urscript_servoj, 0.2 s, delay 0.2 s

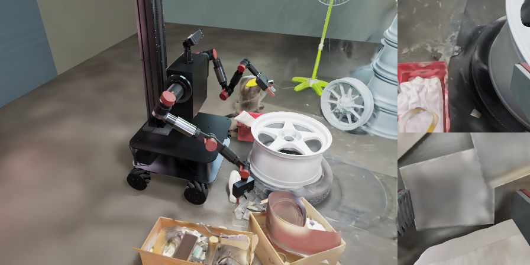R joints 149 -99 -111 11 18 49 45, 480 -227 23, 0 0 -100, -62 -78 -1, 63. L joints -109 -84 109 -137 5 109 -19, 542 401 498, 73 1 -69, 2 -100 1, 70. Torso joints 48. Base. Camera 631 -1594 1467, -25 79 -56, 95 31 0
servoj([2.6051, -1.7234, -1.9315, 0.1961, 0.3167, 0.8479, 0.7784]) # right
rq_move(26) # right
servoj([-1.9031, -1.4719, 1.9066, -2.3899, 0.0855, 1.9066, -0.3389]) # left
rq_move(0) # left
set_torso([0.048])
set_base([0.000, 0.000, 0.0000])

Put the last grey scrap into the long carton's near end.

servoj([2.6047, -1.7264, -1.9628, 0.2008, 0.3542, 0.8430, 0.7754]) # right
rq_move(27) # right
servoj([-1.9261, -1.4719, 1.9072, -2.3927, 0.0787, 1.9310, -0.3409]) # left
set_torso([0.042])
set_base([0.000, 0.000, -0.0006])
